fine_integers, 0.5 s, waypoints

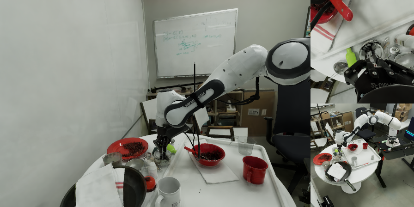R 790 -67 61, 13 -4 -99, 24 97 0, 20. Camera 394 549 512, 55 -80 -24, -83 -55 -7
78987,-6710,6142,3704,29877,-318,1957

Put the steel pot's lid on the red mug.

79320,-6489,6142,3487,29827,-302,40
